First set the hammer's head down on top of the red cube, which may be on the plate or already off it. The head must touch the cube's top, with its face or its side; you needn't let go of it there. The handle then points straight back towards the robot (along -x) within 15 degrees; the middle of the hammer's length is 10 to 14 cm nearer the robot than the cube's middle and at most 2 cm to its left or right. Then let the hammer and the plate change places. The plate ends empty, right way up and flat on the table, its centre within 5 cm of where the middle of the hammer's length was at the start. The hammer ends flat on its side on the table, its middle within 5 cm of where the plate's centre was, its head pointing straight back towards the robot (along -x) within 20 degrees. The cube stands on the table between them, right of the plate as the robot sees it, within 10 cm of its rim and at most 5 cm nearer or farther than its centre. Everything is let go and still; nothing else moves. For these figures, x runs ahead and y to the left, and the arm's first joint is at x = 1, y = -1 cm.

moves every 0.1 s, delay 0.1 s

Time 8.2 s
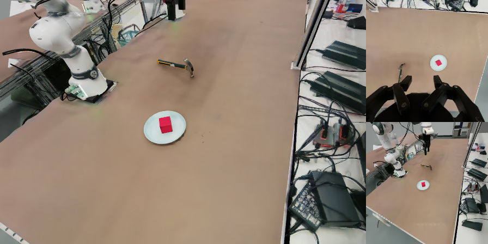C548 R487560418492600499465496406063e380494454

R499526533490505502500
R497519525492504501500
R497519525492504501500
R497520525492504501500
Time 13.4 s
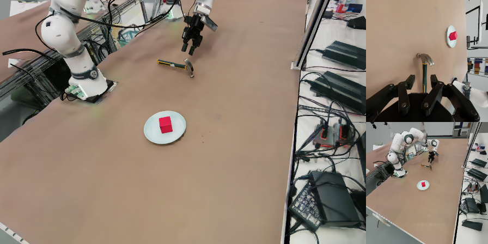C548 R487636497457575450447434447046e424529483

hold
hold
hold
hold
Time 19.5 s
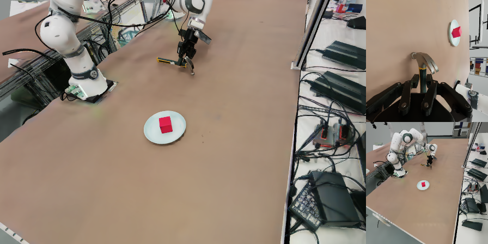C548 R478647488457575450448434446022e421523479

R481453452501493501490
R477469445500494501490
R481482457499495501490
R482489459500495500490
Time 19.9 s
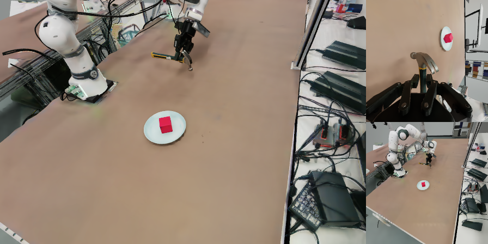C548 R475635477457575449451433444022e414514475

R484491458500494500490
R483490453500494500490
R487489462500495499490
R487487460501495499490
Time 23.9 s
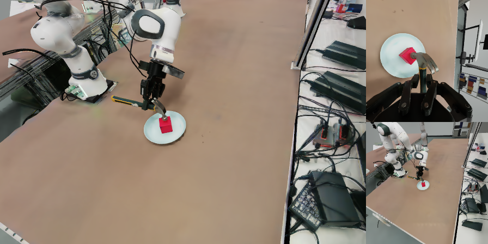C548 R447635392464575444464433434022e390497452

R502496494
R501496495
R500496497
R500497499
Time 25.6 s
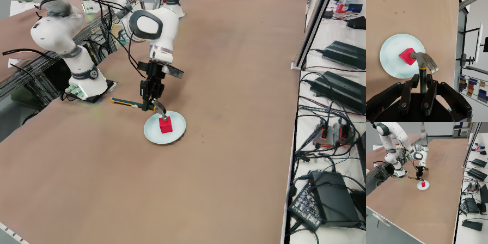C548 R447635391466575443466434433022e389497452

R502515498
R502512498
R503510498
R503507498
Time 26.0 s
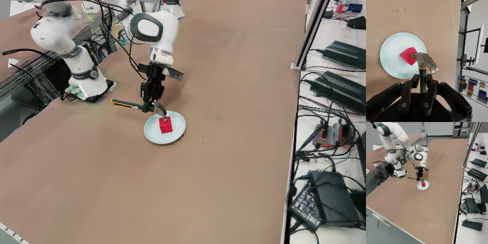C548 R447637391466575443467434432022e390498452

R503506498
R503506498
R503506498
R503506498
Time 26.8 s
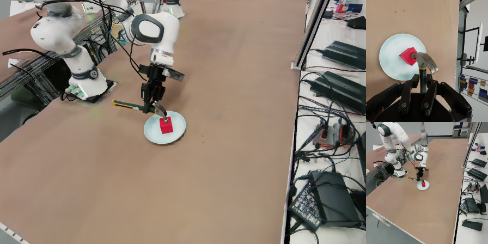C548 R447638391466575443465434434022e391498451

R500504500
R499504501
R499504501
R499504501
R501488505503497502490
R504473508506494502490
R513471519511487503490
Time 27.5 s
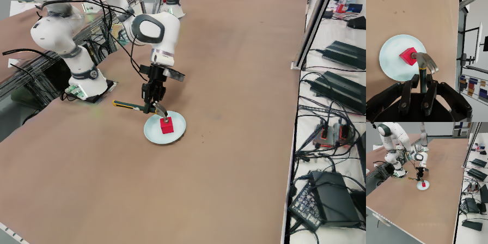C548 R448638391467575443466434434022e391498451

R519471530515483502490
R523478539517481501490
R525485543518479501490
R524492544519479501490
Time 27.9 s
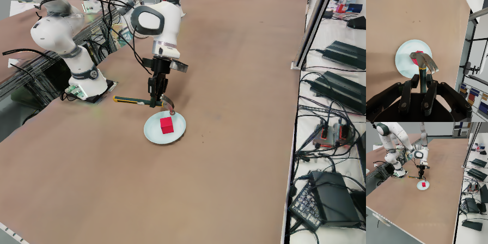C548 R457633398475582448481443420022e388497453

R523496545519478501490
R523497544519478501490
R524496544519478501490
R525495544519478501490
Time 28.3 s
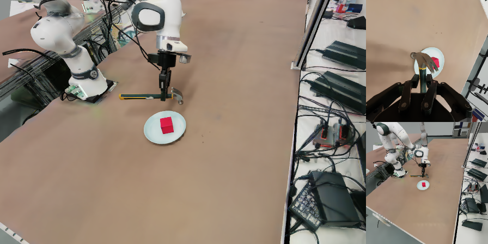C548 R464635408482589458498457410022e387496454

R527495543519478501490
R529495543518478502490
R531497542518478502490
R533499542518477504490
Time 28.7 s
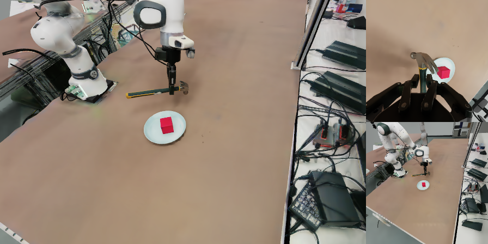C548 R471636420487595471519474405022e388497455

R533501542518477505490
R533501542518478507490
R531501541517478509490
R531500541517478509490
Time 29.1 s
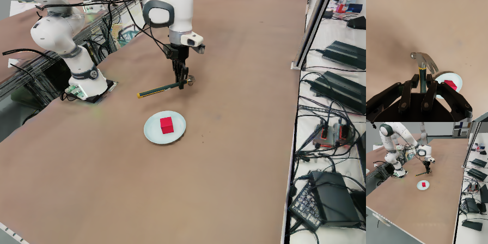C548 R480638432487598484541490409022e394499454

R532499541518478509490
R532498541518478509490
R532498542518478510490
R533498542518478510490
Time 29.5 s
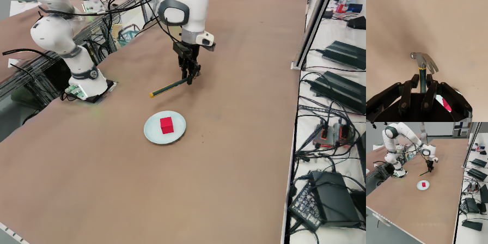C548 R488641442480598494560507420022e404505453

R533498543519478510490
R531507541519479509490
R527513536518482508490
R521515530516485507490
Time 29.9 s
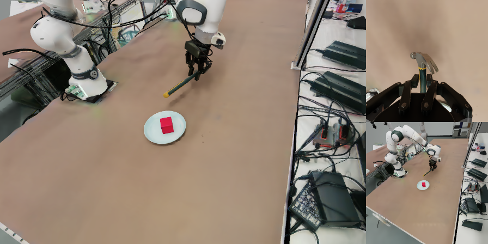C548 R496644453471596502574523437022e414513452

R515515522513489505490
R510511517511492504490
R506506514509495503490
R503501513508496502490
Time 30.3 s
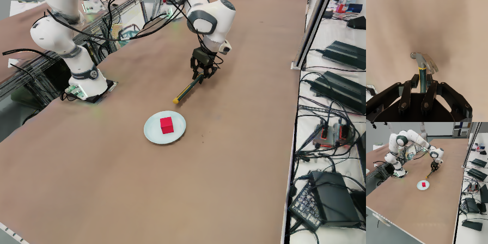C548 R500653456466594507579532447022e422522450

R502497512508497502490
R502495512507497502490
R501497513507497501490
R501500513506497501490
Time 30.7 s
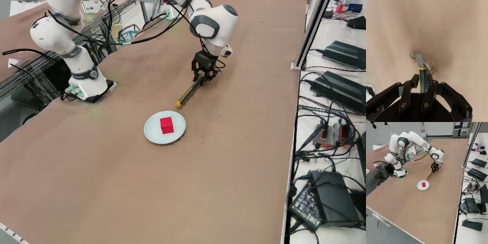C548 R500655456465593508580534450022e424526449

R500502514506498501490
R500502514506498501490
R500501515505499501490
R500500515505499501490
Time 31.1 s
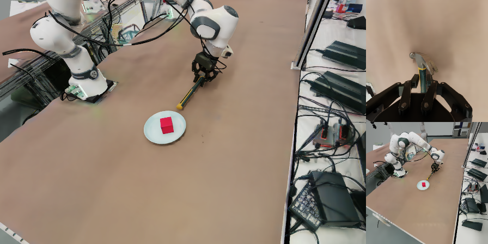C548 R501656456464593509580535452022e425526449

R500499515505499501490
R500499515505499501490
R500499515505499501490
R500499515505499501490
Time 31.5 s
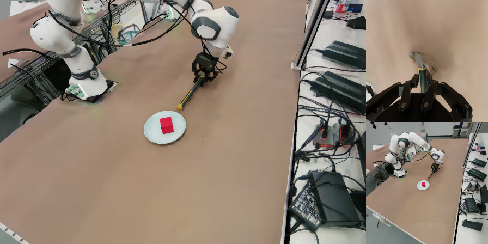C548 R501656456464593509580536452022e425527448

R500499515505499501490
R499499515505499500490
R499499515505499500490
R499499515505499500490
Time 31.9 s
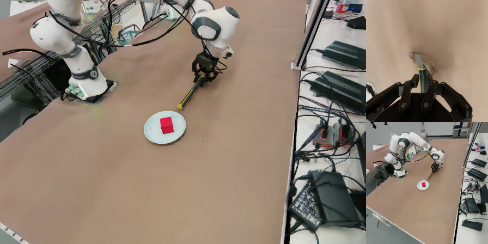C548 R501657456464593509580536452022e425527448

R500499508502500500514
R500499499499500500514
R500498499499500500529
R500496499499500500524
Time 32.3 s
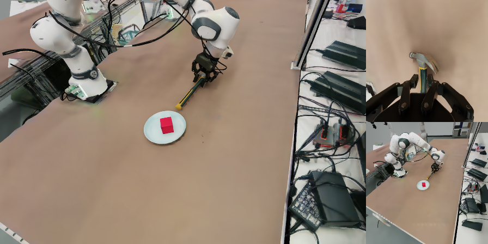C548 R500657456463592510580537453030e426528448

R501492498499500499525
R502490498499500499518
R502488498499500499516
R501486498499500499509
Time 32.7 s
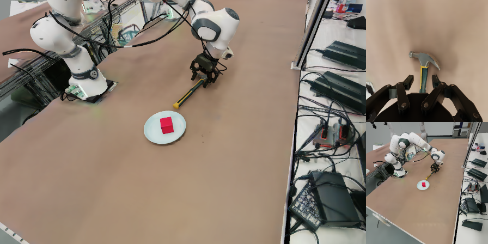C548 R501657456463592510580537453057e426528448

R506470497
R511455495499501500500
R505445481497507498500
R497441468496512497500
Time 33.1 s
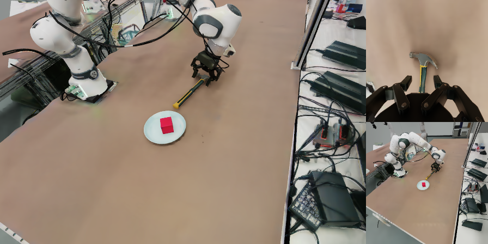C548 R503653455464593510580536452063e425527448

R482454459495516496500
R470467455495517496500
R461480457495517496500
R468488472496513496500
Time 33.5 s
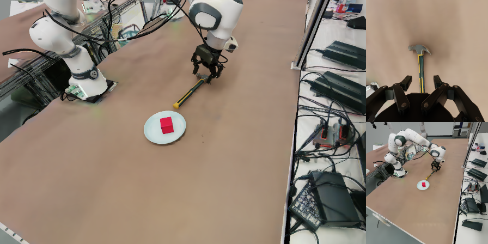C548 R503642443469594510575531441063e420520446

R468490475496513496500
R468490474495514495500
R466488468495516494500
R471487475496512495500
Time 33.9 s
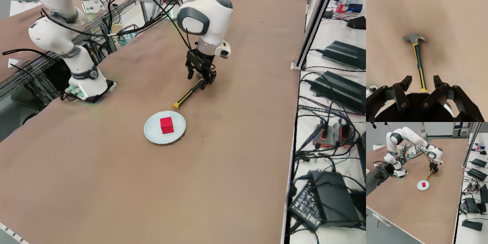C548 R496642434473596511568527431063e414515444

R469486472496513495500
R469486471495514494500
R466487467495516494500
R471488476496513495500
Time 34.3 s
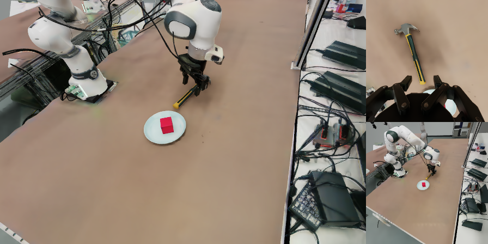C548 R489642423479597510559521422063e407509443

R470488474496513495500
R470488472496514494500
R468488467495516493500
R473488476496513495500
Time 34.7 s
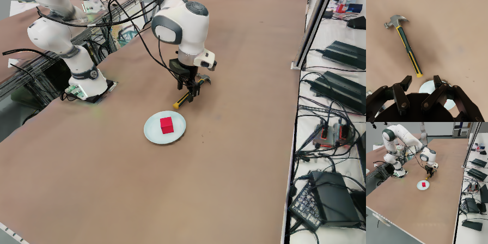C548 R484641414483598509551517416063e403506442

R471487475496513495500
R471487474496514494500
R469488469495516493500
R473488477496513494500
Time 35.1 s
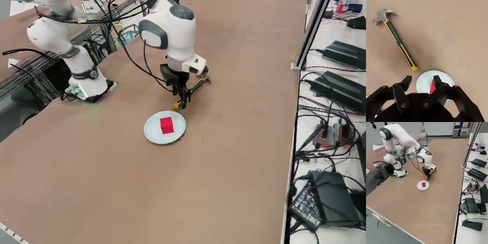C548 R477641404487599507541512410063e398504441

R472488475496513494500
R473488476496514494500
R474489476496514494500
R475489478497513495500
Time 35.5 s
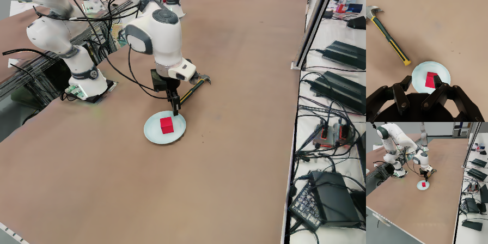C548 R471640395492600505531507405063e394501441

R481490487498509496500
R485495492498508496500
R488499495497508496500
R489501497497508496500
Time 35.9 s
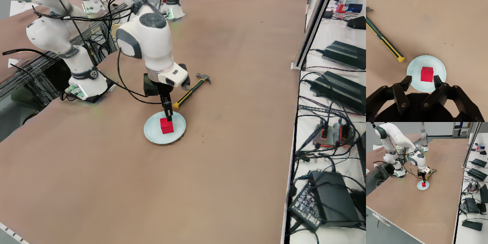C548 R467641389495600503522504403063e391501440

R489501497498507496500
R490501496498507497500
R491500496498506497500
R491501495498506497500
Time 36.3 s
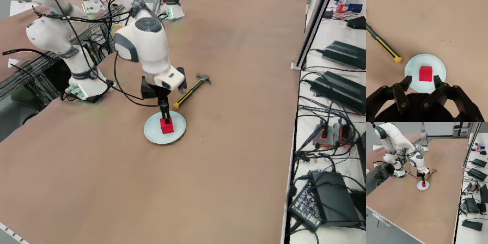C548 R465643388497600502518502402063e391501440

R492502495498506497500
R493501496499505497500
R494499498499504498500
R495497499499503498500
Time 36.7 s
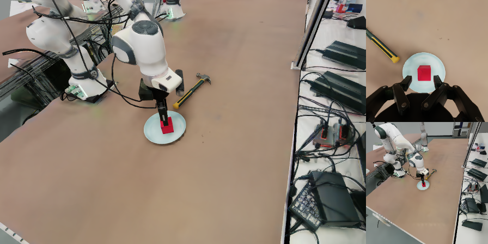C548 R464644386498600501516501401063e391501439

R496496500499503498500
R496496500499503498500
R496496500499503498500
R496496501
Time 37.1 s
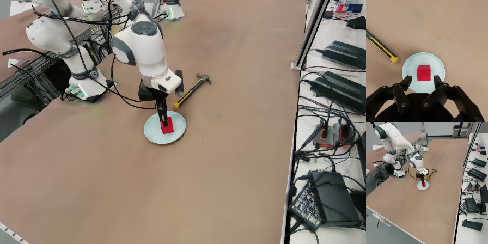C548 R464645386499600500514500401063e391501439

R496495501
R497494502
R498495502
R499496502
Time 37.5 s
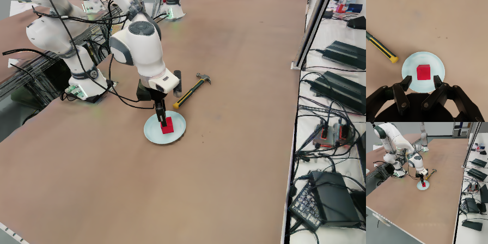C548 R463644386500600500513500401063e390500440

R500499501
hold
R501502500
R501502500
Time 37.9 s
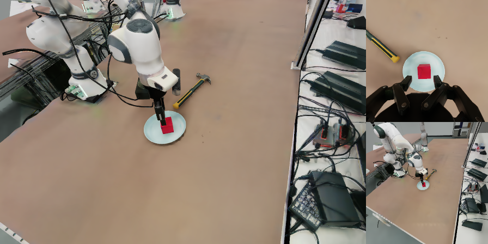C548 R463643386500600500513500401063e389499440

R501502500
R502502500
R502502500
R501502500
R501502499
R501502499
R501502499
R501501499
R501500499
R502500498
R502500498
R503509498
R503517498500498500500
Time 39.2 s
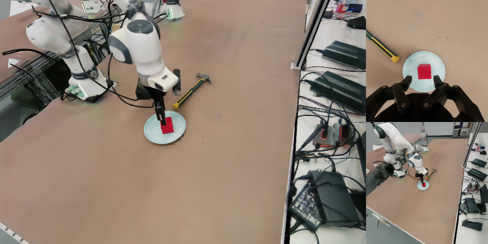C548 R463644386500600500513500401063e390500440

R503522499
R503523499
R504520499
R504516499501497500500
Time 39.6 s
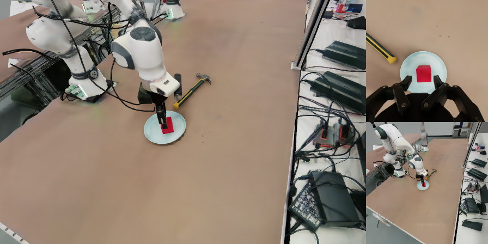C548 R463649386500600500513500401063e393502438

R504512499501497500500
R504510499500497499500
R504509499500497499500
R503509500500496499500
